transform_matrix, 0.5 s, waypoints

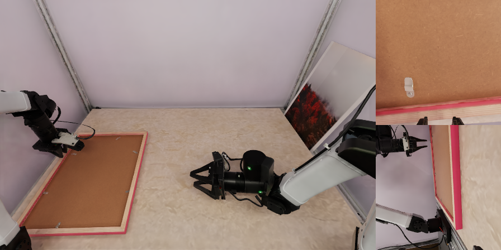R 217 -20 103, 20 96 -20, -5 -20 -98, 50. L 370 507 54, 2 2 -100, -99 11 -2, 18. Camera -86 3 579, 77 0 -64, 0 -100 0
right matrix: 0.978 -0.046 0.204 0.217 -0.209 -0.200 0.957 -0.020 -0.003 -0.979 -0.205 0.103; gripper: 0.050
left matrix: -0.108 -0.994 0.020 0.370 -0.994 0.108 0.016 0.507 -0.018 -0.018 -1.000 0.054; gripper: 0.018

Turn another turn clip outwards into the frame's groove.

right matrix: 0.978 -0.045 0.204 0.217 -0.209 -0.199 0.957 -0.020 -0.002 -0.979 -0.204 0.103
left matrix: -0.162 -0.987 0.005 0.400 -0.987 0.162 -0.002 0.502 0.001 -0.005 -1.000 0.060; gripper: 0.017
